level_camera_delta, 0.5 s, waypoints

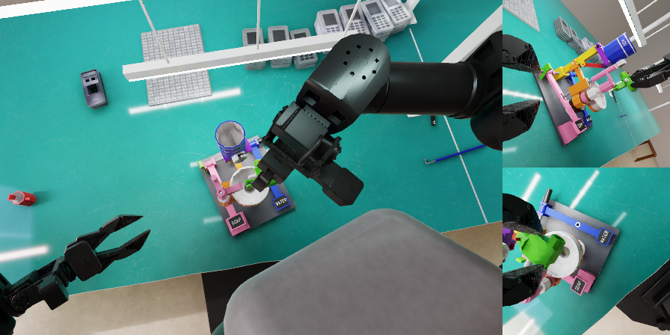R 33 623 159, -17 99 1, -60 -9 -79, 40. L -267 710 53, 79 28 54, 37 48 -79, 36. Camera 861, 0 96 27, 100 0 0

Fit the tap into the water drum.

R469491495514478500460 L500500500500500500501
